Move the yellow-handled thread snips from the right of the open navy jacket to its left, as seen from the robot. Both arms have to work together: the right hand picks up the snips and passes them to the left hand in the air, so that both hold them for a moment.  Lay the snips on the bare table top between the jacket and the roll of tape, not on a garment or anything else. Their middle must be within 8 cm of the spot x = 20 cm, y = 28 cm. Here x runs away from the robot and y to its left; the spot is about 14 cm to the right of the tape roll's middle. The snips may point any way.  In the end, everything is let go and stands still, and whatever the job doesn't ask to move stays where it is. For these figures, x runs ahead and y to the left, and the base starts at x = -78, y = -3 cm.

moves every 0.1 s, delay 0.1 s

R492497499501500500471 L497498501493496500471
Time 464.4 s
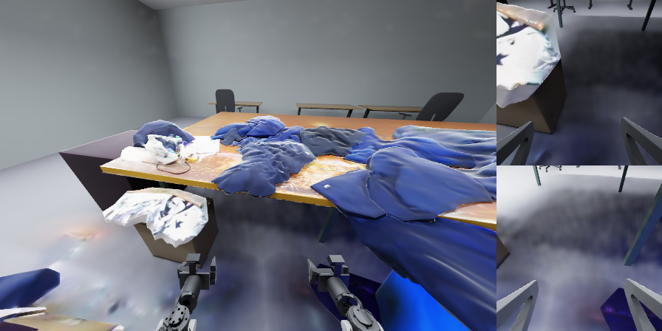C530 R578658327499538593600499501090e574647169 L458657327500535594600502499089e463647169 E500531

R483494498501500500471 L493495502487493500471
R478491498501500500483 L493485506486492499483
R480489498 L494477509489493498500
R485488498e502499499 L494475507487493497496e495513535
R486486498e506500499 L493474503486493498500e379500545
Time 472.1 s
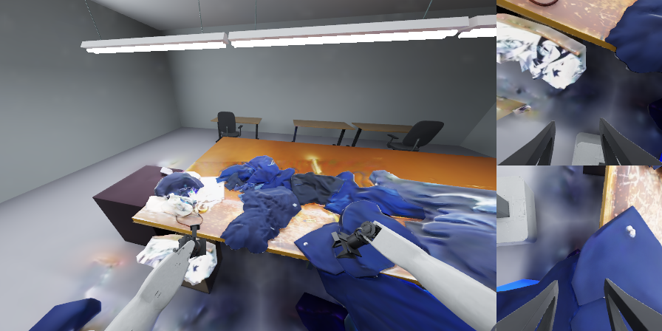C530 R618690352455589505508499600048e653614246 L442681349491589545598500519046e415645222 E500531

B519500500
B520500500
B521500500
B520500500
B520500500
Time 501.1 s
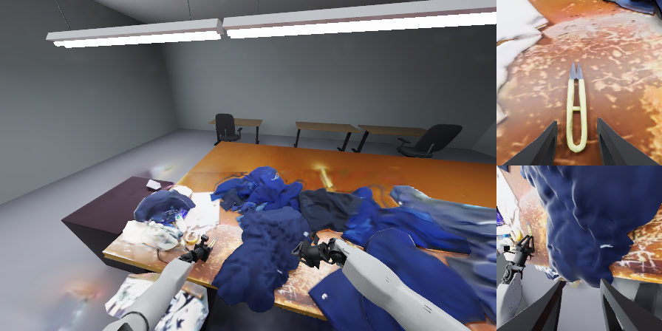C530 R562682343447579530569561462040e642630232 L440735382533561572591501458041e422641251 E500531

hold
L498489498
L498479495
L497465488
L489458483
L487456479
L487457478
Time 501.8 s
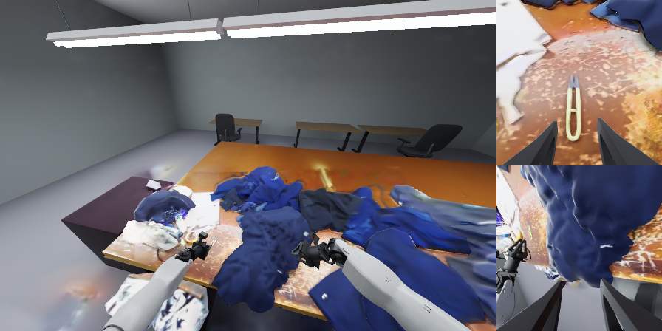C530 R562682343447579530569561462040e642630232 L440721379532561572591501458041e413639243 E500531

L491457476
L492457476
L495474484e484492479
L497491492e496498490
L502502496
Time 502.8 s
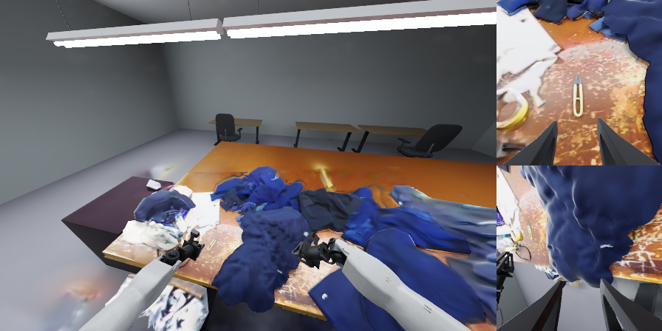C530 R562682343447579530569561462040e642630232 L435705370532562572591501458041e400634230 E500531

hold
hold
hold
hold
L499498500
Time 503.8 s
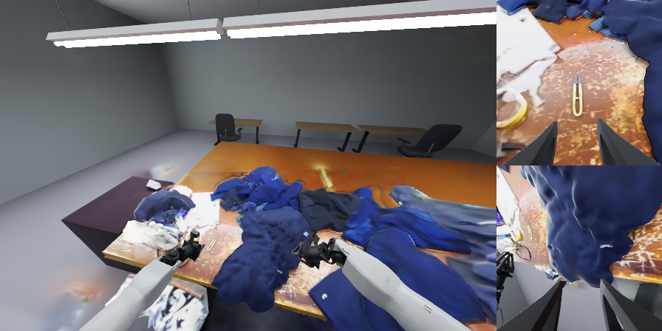C530 R562682343447579530569561462040e642630232 L435705370532562572591501458041e400634230 E500531

done
